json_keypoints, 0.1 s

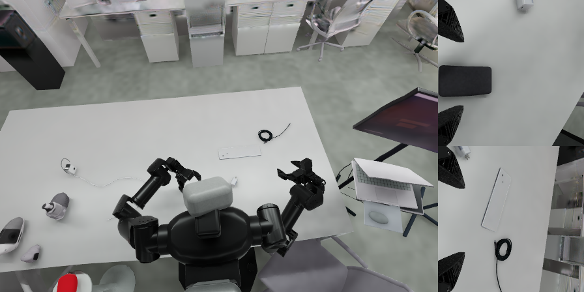R 375 -436 230, 74 34 -58, 39 -92 -3, 92. L 330 87 76, -38 -42 -82, -74 67 0, 92. Camera -107 -37 1415, 48 -3 -88, -9 -100 -2
{"right": {"points": [285.8, -476.5, 299.6, 353.0, -384.4, 232.2, 397.1, -487.7, 228.7]}, "left": {"points": [376.1, 138.0, 174.9, 288.5, 125.2, 76.3, 371.5, 49.4, 76.6]}}

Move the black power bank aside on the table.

{"left": {"points": [373.9, 140.6, 165.2, 286.6, 127.7, 66.3, 369.7, 51.9, 66.8]}}
